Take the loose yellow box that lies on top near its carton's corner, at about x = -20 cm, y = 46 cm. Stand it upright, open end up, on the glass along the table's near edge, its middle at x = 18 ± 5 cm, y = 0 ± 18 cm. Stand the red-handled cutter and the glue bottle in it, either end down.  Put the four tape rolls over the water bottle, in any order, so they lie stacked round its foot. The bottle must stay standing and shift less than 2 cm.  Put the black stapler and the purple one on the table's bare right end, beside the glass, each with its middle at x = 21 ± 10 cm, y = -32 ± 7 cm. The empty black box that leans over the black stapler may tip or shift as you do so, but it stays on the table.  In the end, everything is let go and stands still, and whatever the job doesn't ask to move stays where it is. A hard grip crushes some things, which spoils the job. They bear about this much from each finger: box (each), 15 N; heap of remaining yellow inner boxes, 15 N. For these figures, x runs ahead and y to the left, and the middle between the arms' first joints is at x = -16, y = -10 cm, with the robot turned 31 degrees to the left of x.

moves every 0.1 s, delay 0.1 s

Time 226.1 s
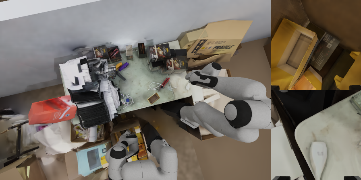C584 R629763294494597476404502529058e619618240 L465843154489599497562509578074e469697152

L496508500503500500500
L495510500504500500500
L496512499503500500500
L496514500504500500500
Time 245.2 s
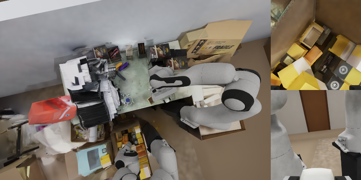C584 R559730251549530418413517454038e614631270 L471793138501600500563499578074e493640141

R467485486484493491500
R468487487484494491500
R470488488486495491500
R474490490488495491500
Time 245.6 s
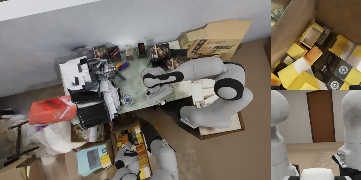C584 R550727247554516418416512447038e610640280 L471793138501600500563499578074e493640141

R480492493491496492500
R484492495493496492500
R486492496494496493500
R488492497495496493500
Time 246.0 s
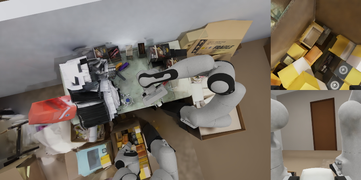C584 R545726245556509418417509445038e606647285 L471793138501600500563499578074e493640141

R489493496496496493500
R489493496496496493500
R490493496496496493500
R490494496496496493500
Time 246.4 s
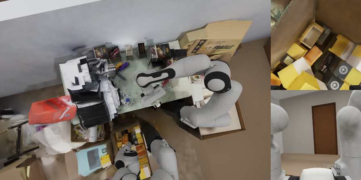C584 R542725243557504418418506443038e604650287 L471793138501600500563499578074e493640141

R493494498498497493500
R495495499499497494500
R497495500500497494500
R498495500500497494500
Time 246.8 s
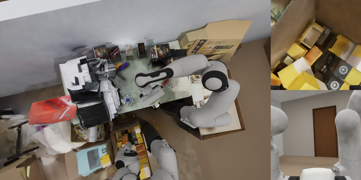C584 R541725243558502418418505443038e602652288 L471793138501600500563499578074e493640141

R499495500501497494500
R499495500501497494500
R499496499501497495500
R499498499501498497500
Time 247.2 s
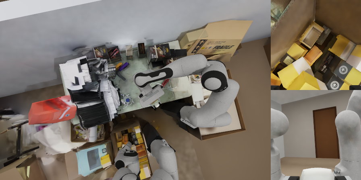C584 R541724243559500419419508441038e601653288 L472793138501600500563499578074e493640141

hold
hold
hold
hold
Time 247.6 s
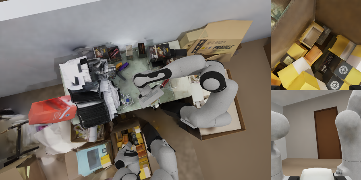C584 R540724243560499420420510440038e600653288 L472793138501600500563499578074e493640141

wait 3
R500509503
R499519505
R498529508
R497538509
R496544508
R495546507499499503500
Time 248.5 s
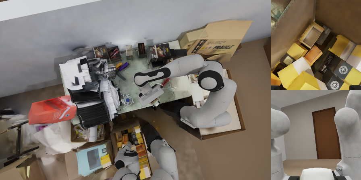C584 R541730246559498419420513442038e598657290 L472793138501600500563499578074e493640141

R495536504499499503500
R495533505499498504500
R495531505500498504500
R495530505501498504500
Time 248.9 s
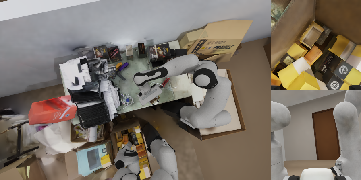C584 R540738247558496419420512442038e596663293 L472793138501600500563499578074e493640141

R496525504501498504500
R496522503501498504500
R497521503501498504500
R497520503501498504500
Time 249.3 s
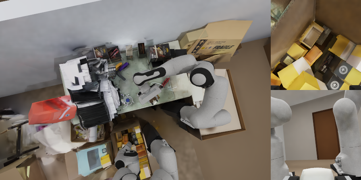C584 R539743248559495419420512441038e595667294 L472793138501600500563499578074e493640141

R497518502501499504500
R498518502501499505500
R498519502501498505500
R498519502502498504500
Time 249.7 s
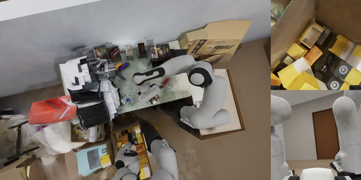C584 R539745249558495419420512442038e594669295 L472793138501600500563499578074e493640141

R498517501502498504500
R498515501501498504500
R498512500501498504500
R498511500501499504500
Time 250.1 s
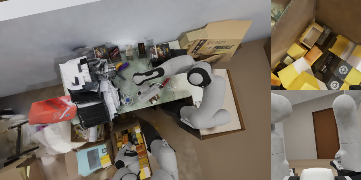C584 R539747249558496419420512441038e593670295 L472793138501600500563499578074e493640141

R499510500501499504500
R499510500501498504522
R499509500501499504522
R499506500501499503513
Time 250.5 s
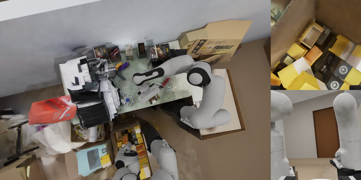C584 R539749249559498420420510441060e593671295 L472793138501600500563499578074e493640141

R499503500
hold
hold
hold
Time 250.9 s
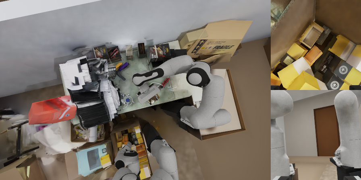C584 R538750249560499420420509441057e592671295 L472793138501600500563499578074e493640141

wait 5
R495491505
R490484511
R489477517503500499500
R490472521506500498500
R498474522513500497500
R507476522519500497500
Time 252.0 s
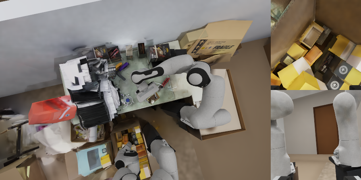C584 R535746254559503419420511442057e593669294 L472793138501600500563499578074e493640141

R516480522524499497500
R521484521528499497500
R525488517530501497500
R527491514531502497500
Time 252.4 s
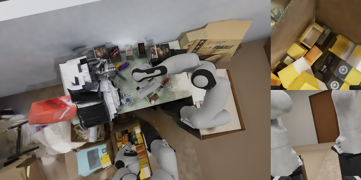C584 R537742262559520422420525445057e596659290 L472793138501600500563499578074e493640141

R529495513531504498500
R530497513531505498500
R530499513530506498500
R530500513530507498500
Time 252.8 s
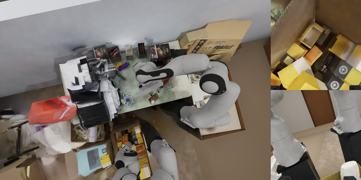C584 R542742268556541428418538458057e601646283 L472793138501600500563499578074e493640141

R530501513530508499500
R530502513530509499500
R531503513530509499500
R532504514530509499500
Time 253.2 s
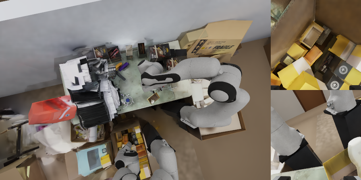C584 R547744273550560437414546476057e605635273 L472793138501600500563499578074e493640141

R532505514530510499500
R532506513530510500500
R531506513530511500500
R532507513530512500500
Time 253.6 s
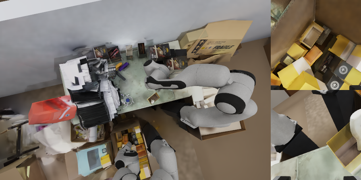C584 R551747279542576451412547496057e607627261 L472793138501600500563499578074e493640141

R532508514530512501500
R532508514529513501500
R531509513528514502500
R531510513527515503500
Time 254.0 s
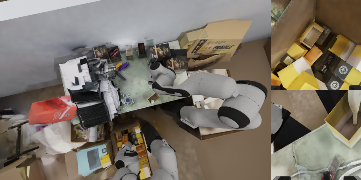C584 R556750284535588469410541517057e608621248 L472793138501600500563499578074e493640141

R530511513527516504500
R530512513526517505500
R530513513525518506500
R529513512523517507500
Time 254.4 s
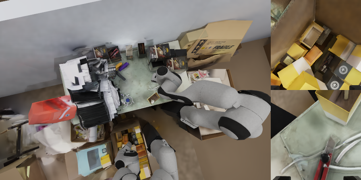C584 R560753288526595485411530535057e607619239 L472793138501600500563499578074e493640141

R525510509518514505500
R523509508515513504500
R521508507513512503500
R519507507512511503500
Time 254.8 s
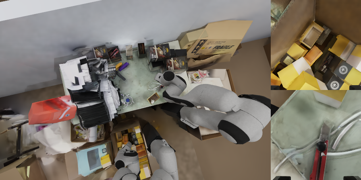C584 R564757291517599500414515549057e607618236 L472793138501600500563499578074e493640141

R518507506511511503500
R515506503508509502500
R514506502507509503500
R513507502507509503500
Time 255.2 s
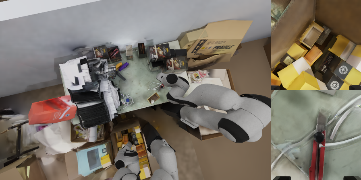C584 R567758294514599508417507555057e608618237 L472793138501600500563499578074e493640141

R513508502507509504500
R511508500505508503500
R509507498502507502500
R506505496500506502500
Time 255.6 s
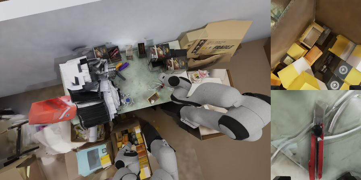C584 R569759295513598515418502558057e609618238 L472793138501600500563499578074e493640141

R505504496499505501500
R505503497500505501500
R506503497500505501500
R506503497500504501500
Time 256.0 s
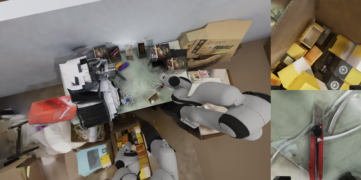C584 R569760295512598515420501560057e610619239 L472793138501600500563499578074e493640141

R505502497
R503501498
hold
hold
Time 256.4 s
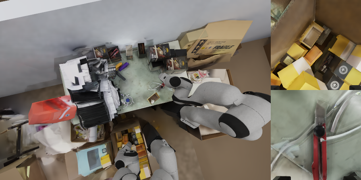C584 R570761294512598514421501562057e610619240 L472793138501600500563499578074e493640141

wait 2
R493509495
R487519488500499499500
R481530484
R478535484497500500500
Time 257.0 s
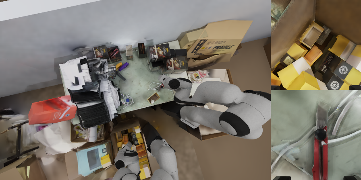C584 R568763290512598518420499560057e611620245 L472793138501600500563499578074e493640141

R482530492496501500500
R486531498496501500500
R490529503
R493526505
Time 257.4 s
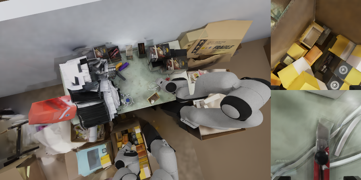C584 R565771286510598514420499560057e615625259 L472793138501600500563499578074e493640141

R494524505
R495522506
R496520507
R497518507501500497500
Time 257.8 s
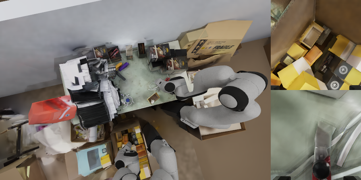C584 R564775286509599513420500560057e616629266 L472793138501600500563499578074e493640141

R498516507501499497500
R499515507501499497500
R499515507501500497500
R499514507502500497500
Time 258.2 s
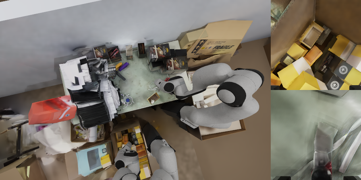C584 R564779286510599512420500560057e616631271 L472793138501600500563499578074e493640141

R499512507502500497500
R499510507502500497500
R499508508502499497500
R499507508502499498500
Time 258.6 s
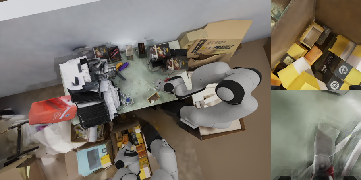C584 R563780286510599512420500560057e615633273 L472793138501600500563499578074e493640141

R499506508502499498495
R500506508502500497495
R499505506501500498493
R499504504500500499493
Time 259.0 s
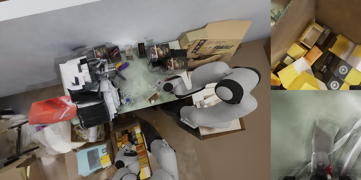C584 R564781287511598514420501560049e615634274 L472793138501600500563499578074e493640141

R499502502500500499493
R500501501500500499493e496500499
R501500500500500500493
R501499499500500500493
